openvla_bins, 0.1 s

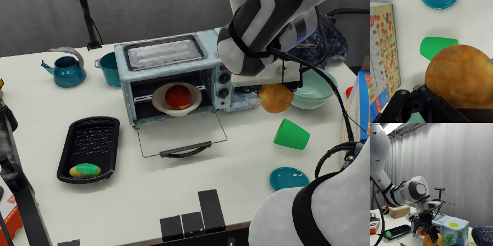R 228 -64 834, 35 61 71, -91 3 42, 71. Camera 722, -4 -72 -69

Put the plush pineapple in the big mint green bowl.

134 125 131 131 130 128 91
